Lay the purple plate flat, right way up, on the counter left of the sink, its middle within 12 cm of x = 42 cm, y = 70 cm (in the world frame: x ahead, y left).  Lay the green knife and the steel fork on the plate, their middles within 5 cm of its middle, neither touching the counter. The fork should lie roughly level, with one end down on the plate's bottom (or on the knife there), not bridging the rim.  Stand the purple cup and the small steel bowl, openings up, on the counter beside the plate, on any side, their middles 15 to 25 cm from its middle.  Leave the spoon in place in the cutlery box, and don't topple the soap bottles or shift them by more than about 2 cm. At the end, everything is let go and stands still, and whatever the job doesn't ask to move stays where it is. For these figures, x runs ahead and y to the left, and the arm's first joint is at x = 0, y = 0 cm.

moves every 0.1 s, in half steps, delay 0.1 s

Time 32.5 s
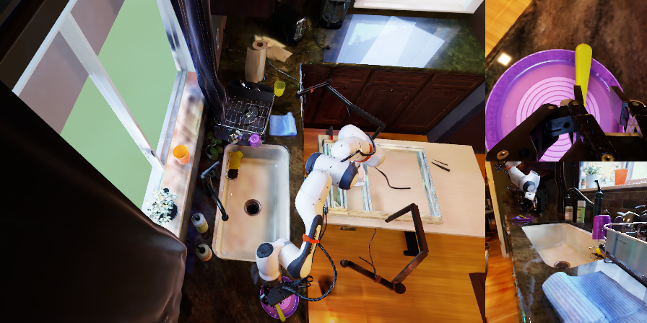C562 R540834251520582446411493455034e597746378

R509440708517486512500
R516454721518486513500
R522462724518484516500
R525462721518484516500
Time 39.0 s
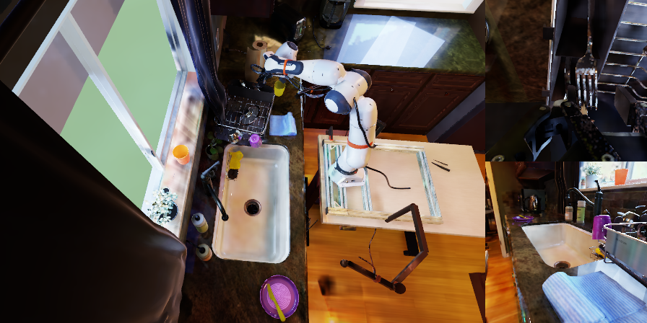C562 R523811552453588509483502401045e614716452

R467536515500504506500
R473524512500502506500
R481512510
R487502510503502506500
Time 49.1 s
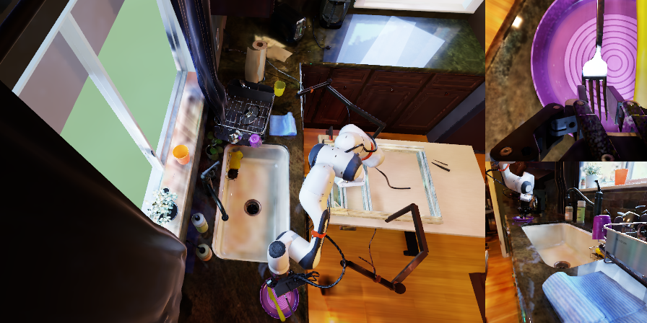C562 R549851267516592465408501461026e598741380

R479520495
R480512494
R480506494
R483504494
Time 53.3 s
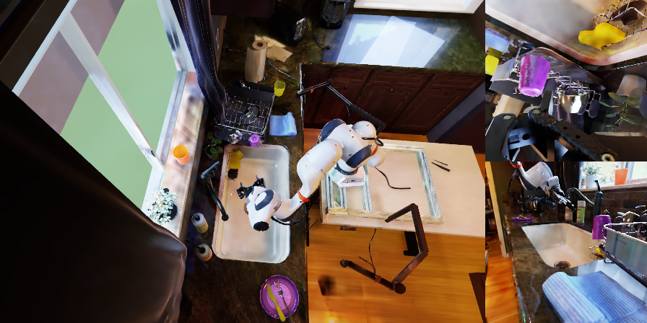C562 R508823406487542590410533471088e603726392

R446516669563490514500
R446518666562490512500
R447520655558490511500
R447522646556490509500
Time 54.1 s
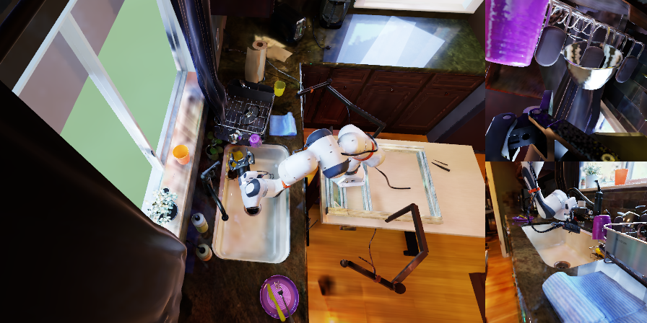C562 R496827448479494598409537483088e591742390

R474510525517494503500
R480506511511496503500
R486504503506496503500
R489504500504496501500
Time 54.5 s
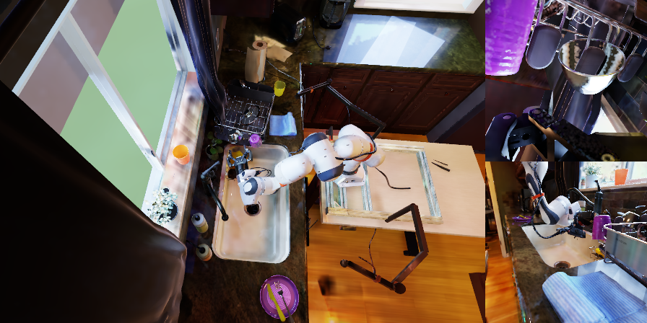C562 R493828451479488597408537484088e588746389

R490504501
R493506501
R494508503
R497510503
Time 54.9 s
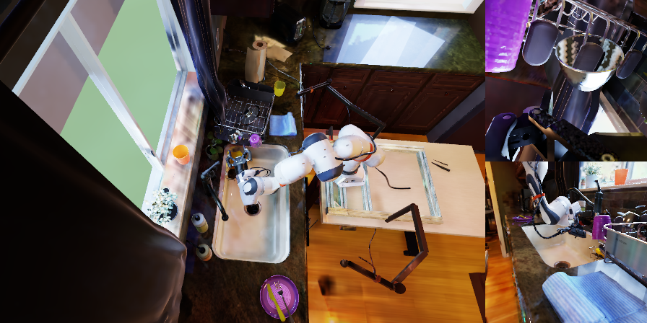C562 R492828451477487596408536484088e588747389

R499506501
hold
hold
hold
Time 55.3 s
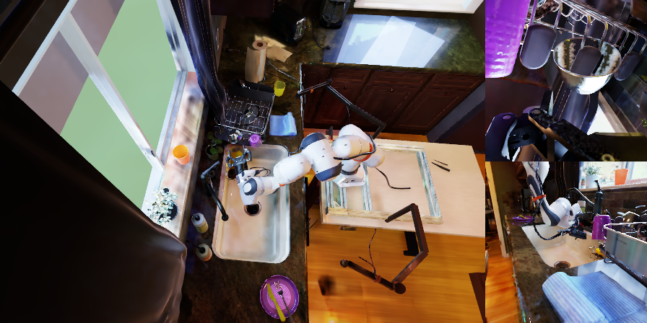C562 R492829451477486596408536483088e587748390

hold
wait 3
R500498520
R495498541
R492496558499500501500
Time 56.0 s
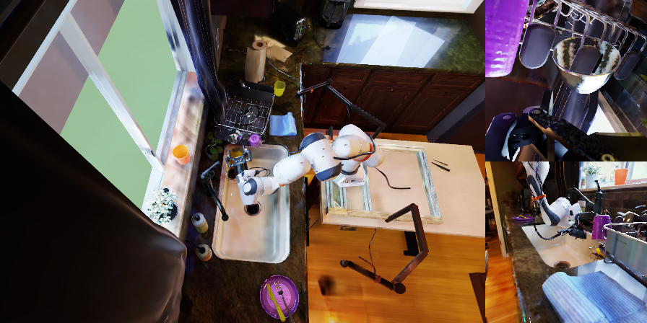C562 R492828453477486596408536484088e587748391

R489496569
R488498568
R486498563
R486498558494496500500
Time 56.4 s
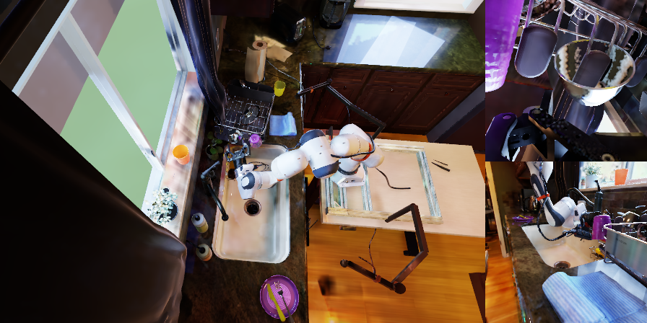C562 R490827463479485597408535485088e585748394

R486498555494496500500
R488498551496496499500
R489498549496496499500
R492500532496496499500
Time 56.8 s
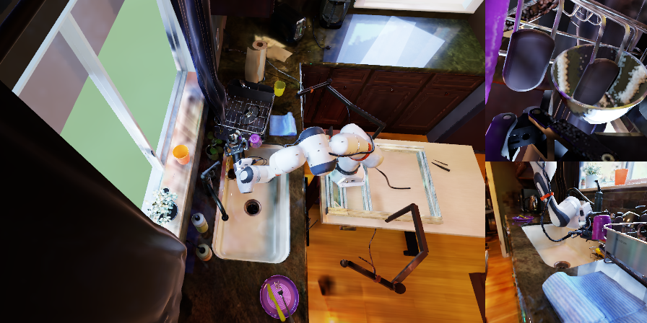C562 R489826470479485597408535485088e584747397

R495502518496496499500
R497504506494496500500
R497504500494496500500
R497504500496496499500
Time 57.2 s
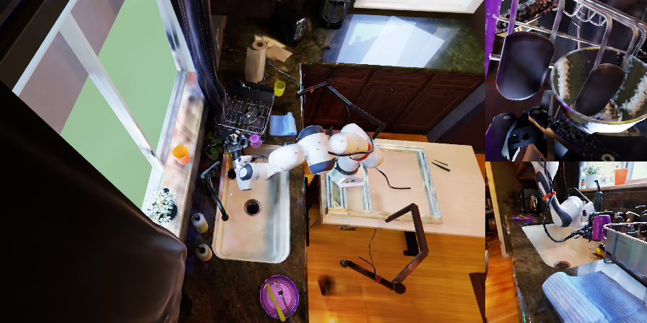C562 R488826473478486597408535485088e583747398

hold
R501498501499498499460
R503496500499498499460
R504496499500498500460
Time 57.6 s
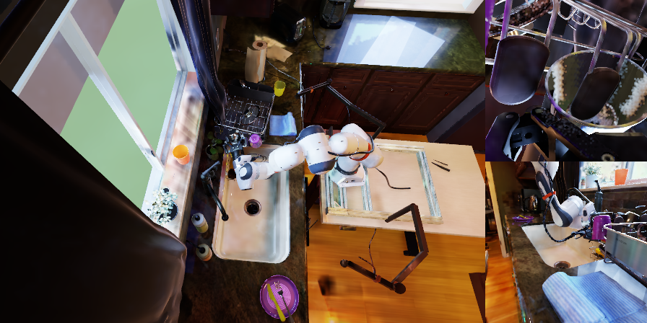C562 R487827473477487597408535483076e583747398

R504496496500500500460
R503498497500500500460
R501498499500500500460
hold
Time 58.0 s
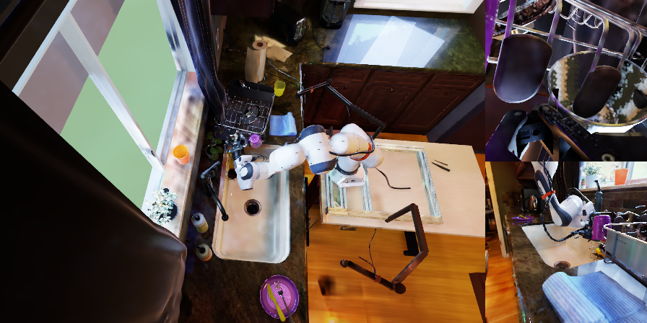C562 R488826473477487596408536483076e584746398

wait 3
R501484499
R504468496
R507442493
R511420489
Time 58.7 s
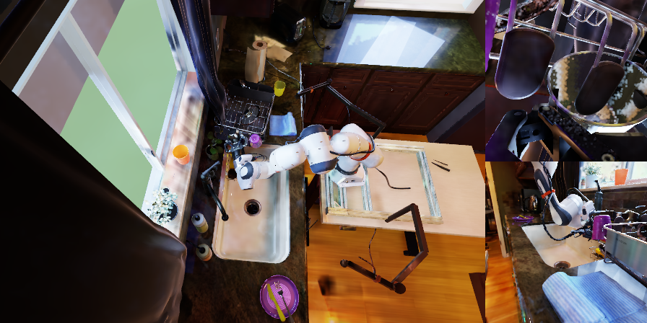C562 R488823473477487596408535482076e585744398

R514412486
R519410485
R519424488
R517436489
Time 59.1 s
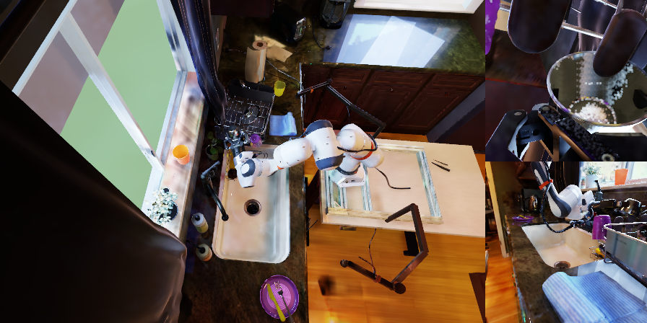C562 R489811471476488596408533481076e590736399

R516458493504502496490
R511474495504502496490
R509486497506502494490
R506490497507504496490
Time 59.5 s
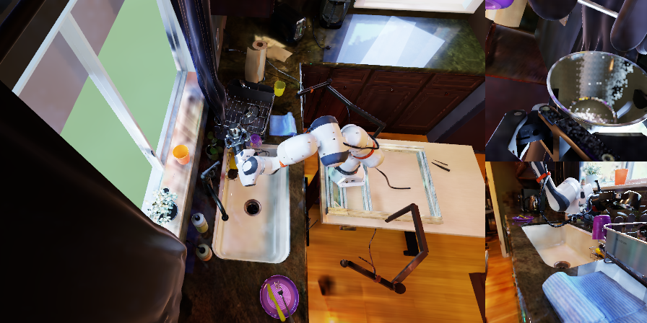C562 R490808470476489596408533481076e593732400

R503490497507504496490
R501488496506502497490
R499492496
R499494496
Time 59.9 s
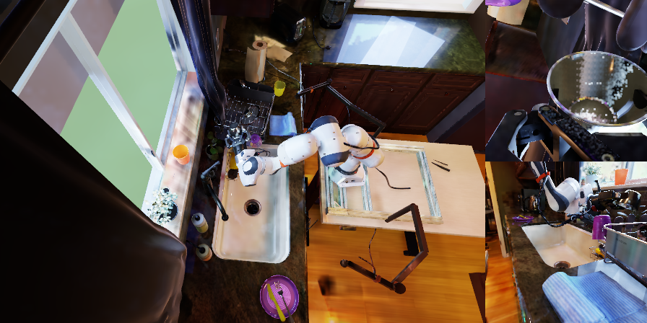C562 R491807470477488596408535482076e593732400

R499496499
hold
hold
hold
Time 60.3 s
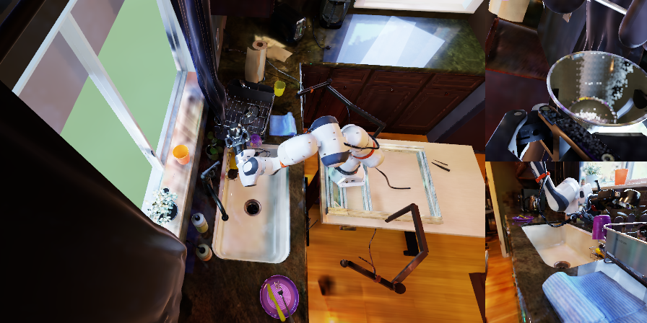C562 R491806470477487596408535482076e594731400

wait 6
R503502483490502501490
R509504466480504503490
R522506434462508506490
R535508407443514508490
R544508382428516509490
R549508364418516510490
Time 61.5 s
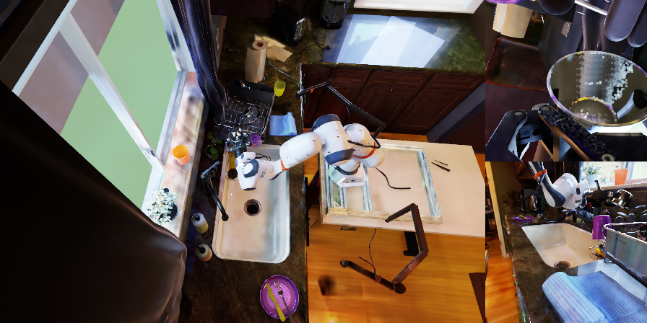C562 R494807456483509598405526481076e599726401

R550510354414514511490
R550512351411514511490
R549516349411514511490
R548518348411516511490
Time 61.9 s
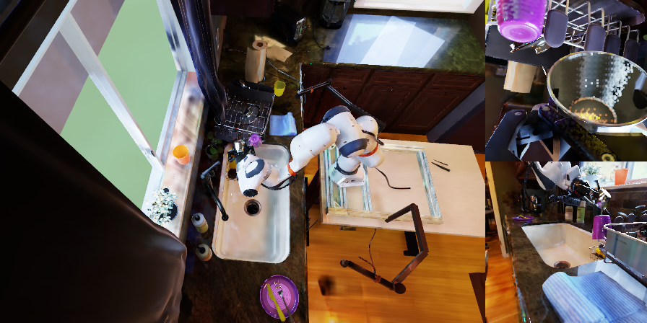C562 R499807436487543589403513480076e607718404

R544522344412516510490
R539524342412516510490
R534524336412516510490
R530526335414516509490
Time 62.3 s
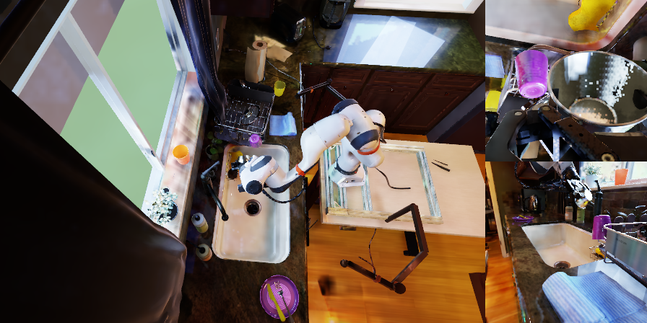C562 R504809408489579560401498485076e616712409

R527526329414516509490
R525526325414516509490
R523528319415516507490
R521526318415516507490
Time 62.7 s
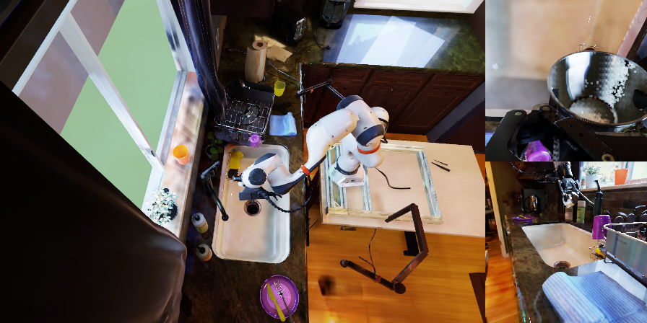C562 R506812384488595528401490493076e619710410

R516526318416516506490
R510526321419516506490
R503526322424516504490
R496530323426516502490
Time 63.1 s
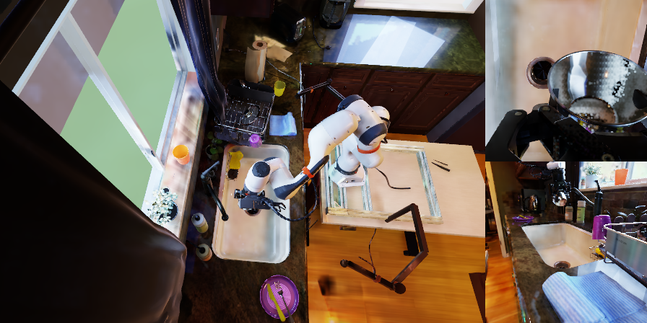C562 R508814355486598487401486502076e619710410

R484534323429514502490
R477538324431514500490
R466542327435514499490
R456542325436512498490
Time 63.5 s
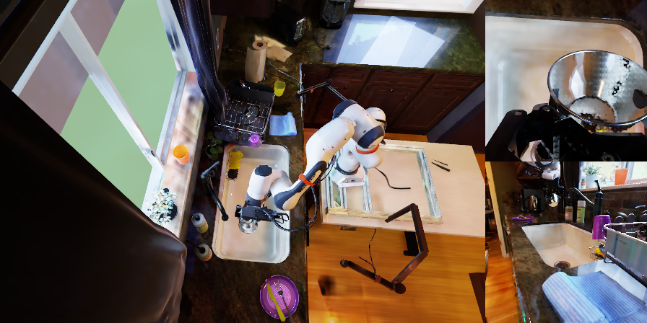C562 R508818328484588455401487510076e613714406

R445540322439512498490
R438540321439512498490
R431542319441512496490
R428544319439510495490
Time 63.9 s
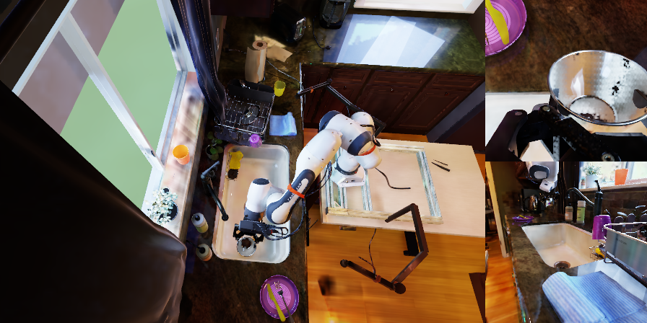C562 R505821301483571432401489513076e601724401

R424548321439512495490
R419552322439512495490
R421576340446514493490
R423600357453514492490
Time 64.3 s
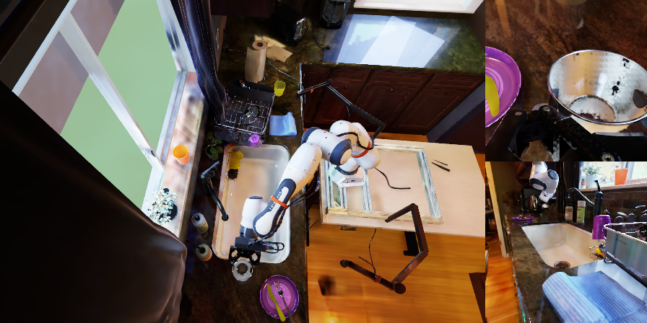C562 R500825274485550415401493513076e588743395

R431620394468516492490
R442630420479516493490
R456614446486514491490
R468592461490512493490
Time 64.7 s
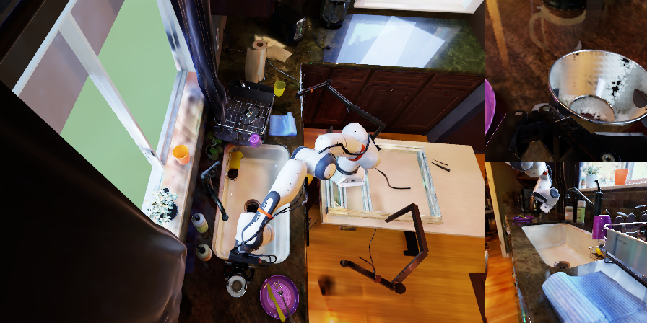C562 R494841261484540410401496516076e581764389

R475568477493510493490
R480556486494508494490
R486542491497506494490
R492532494497506494490
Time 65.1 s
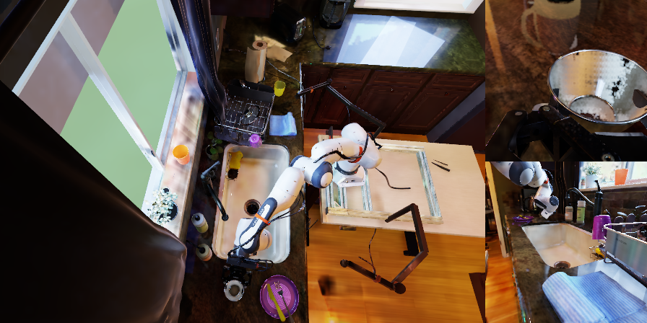C562 R492848259481538409402496519076e581774385

R497528494499504493490
R501524496499504493490
R501524496499504493490
R503526497499504493490
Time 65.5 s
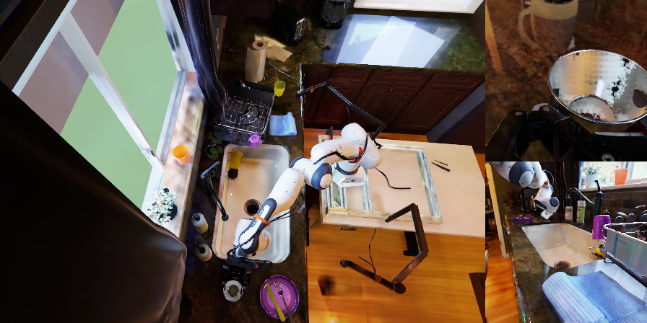C562 R491848259481537409402496519076e581776384

R503526497499504493490
R501518499499504493490
R500508500500502494490
hold
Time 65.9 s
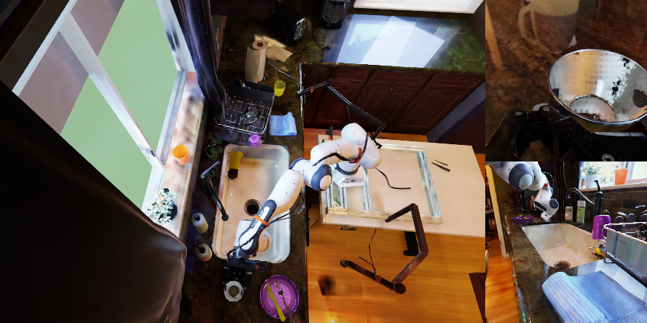C562 R491851258481537409402498520075e582777383

hold
hold
R503502503
R503502503
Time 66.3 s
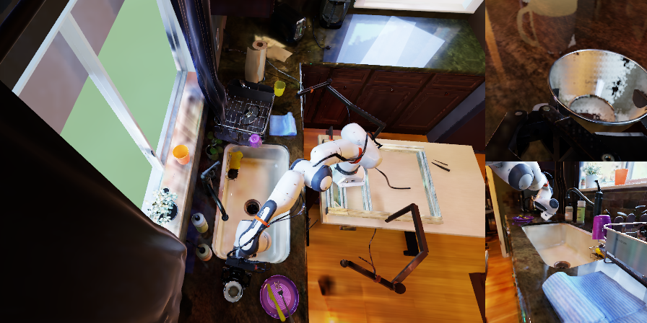C562 R491851258481537409402499521075e582778383

R503502503
R503502503
R503502503
R503502503
R503502503
R503502503
R503502503
R503502503
R503502503
R503502503
R503502503
R503502503500500500514
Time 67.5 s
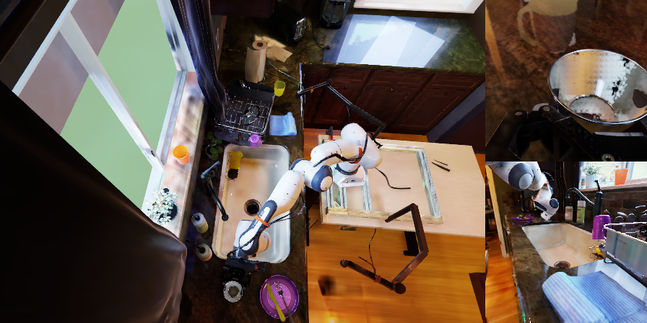C562 R491851258481538409402499520075e582778383

R503502503500500500513
R504500504500500500513
R501496504500502500506
R500476520
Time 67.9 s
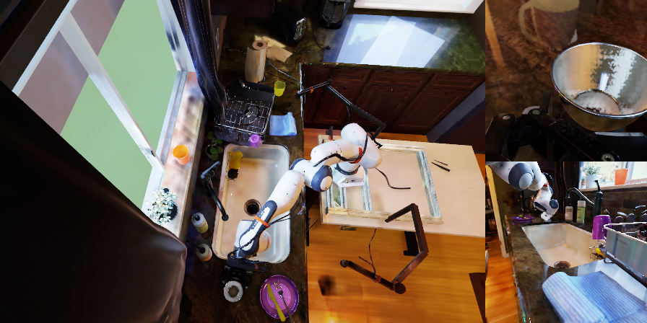C562 R492853259482539410402500520088e582776384

R501460535
R509440567
R516422591500500506500
R529416619513498504500
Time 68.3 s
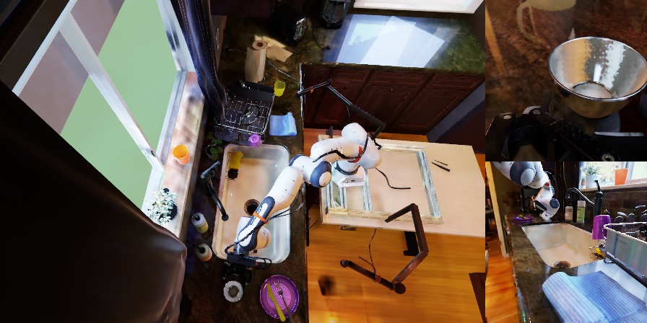C562 R492849268480539410403501523088e580767391

R540416639524496505500
R554422656540494503500
R565428665552494502500
R572434672562494501500
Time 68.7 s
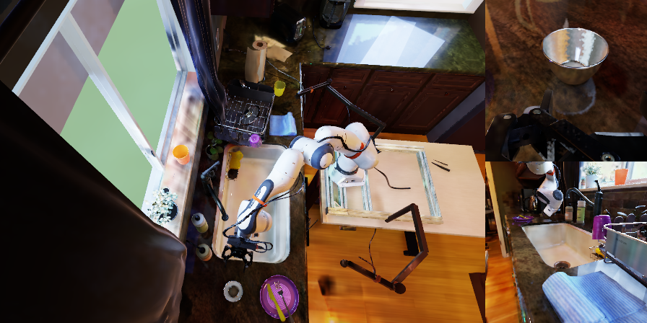C562 R494842288480550416402498522088e582749401

R574434674565494501500
R576432671568494501500
R578432664566492500500
R580438657568492498500
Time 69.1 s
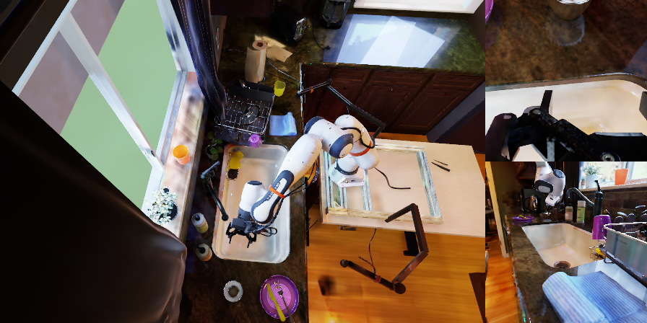C562 R499836318480576438403491521088e596727405

R578444653569490497500
R577452648572488497500
R570460644575486497500
R561466638578484497500
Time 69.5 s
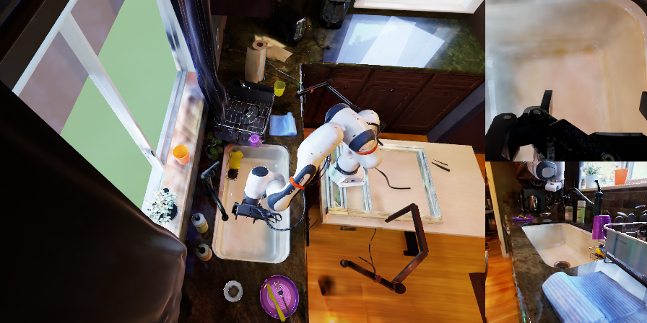C562 R507831348484594470402488516088e612714407

R553470632578484497500
R542476624578482497500
R532478616579480496500
R522482609581480497500
